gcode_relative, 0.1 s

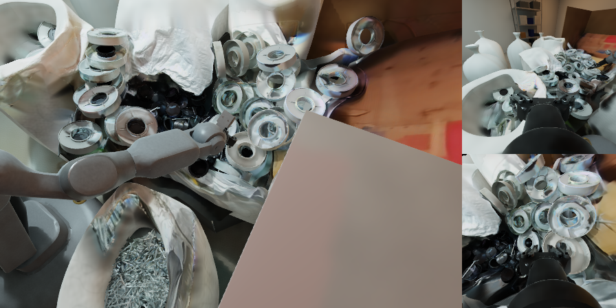R 685 -421 90, 54 14 -83, 3 -99 -15, 33. L 307 328 353, 79 -22 -58, -27 -96 -1, 101. Camera 226 -805 1119, 35 29 -89, 64 -77 0

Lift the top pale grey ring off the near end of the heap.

T1 G91 G1 X1.7 Y-0.4 Z-2.6 A0.0 B0.0 C0.0 S32.3
